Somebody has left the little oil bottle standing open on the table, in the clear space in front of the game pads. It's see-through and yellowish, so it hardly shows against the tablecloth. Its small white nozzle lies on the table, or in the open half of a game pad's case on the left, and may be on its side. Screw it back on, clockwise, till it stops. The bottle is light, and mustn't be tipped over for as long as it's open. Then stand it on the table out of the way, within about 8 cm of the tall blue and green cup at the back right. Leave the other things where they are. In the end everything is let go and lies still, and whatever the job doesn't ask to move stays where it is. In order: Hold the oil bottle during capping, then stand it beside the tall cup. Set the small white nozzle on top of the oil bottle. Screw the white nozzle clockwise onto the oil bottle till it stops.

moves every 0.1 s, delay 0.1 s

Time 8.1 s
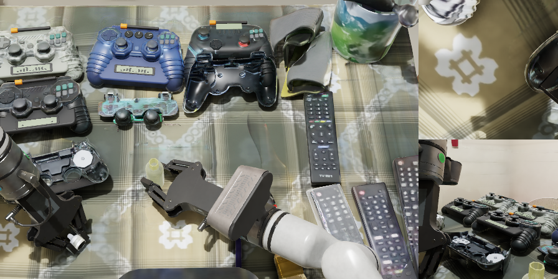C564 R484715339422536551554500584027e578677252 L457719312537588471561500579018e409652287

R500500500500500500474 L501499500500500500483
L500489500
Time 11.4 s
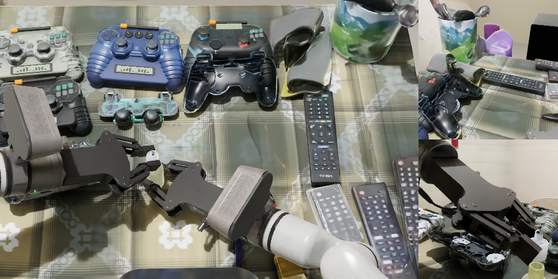C564 R484715339421536551554500584027e584674258 L486699338581549533538500407018e414672260

L500507500
L500507500
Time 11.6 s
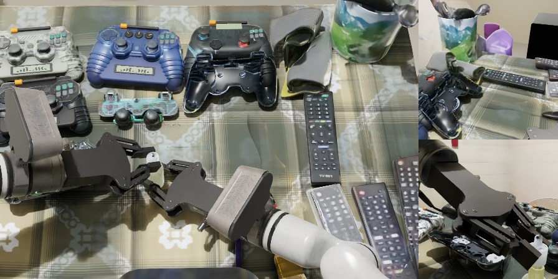C564 R484715339421536551554500584027e584674258 L486700338581549533538500407018e414672260

L500508500
L500508500
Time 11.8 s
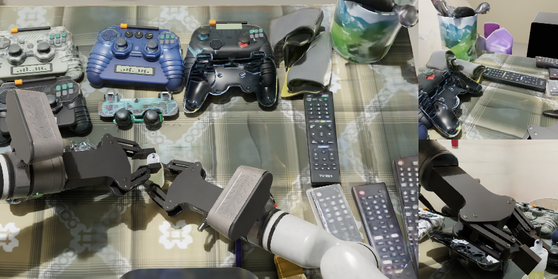C564 R484715339421536551554500584027e584674258 L486701338581549533538500407018e415672260

L500505499
L500502499
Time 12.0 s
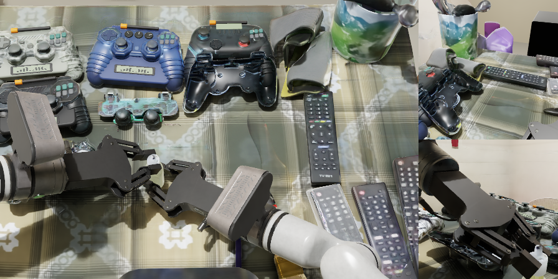C564 R484715339421536551554500584027e584674258 L486702338581549533538500407018e415672260

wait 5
L500501500500500501514
L500501500500500501510
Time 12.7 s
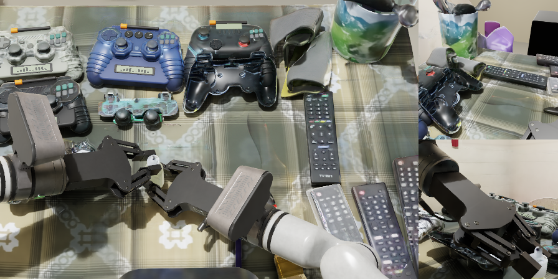C564 R484715339421536551554500584027e584674258 L486702338580550533538500407019e415673260

L500500500499500500508
hold
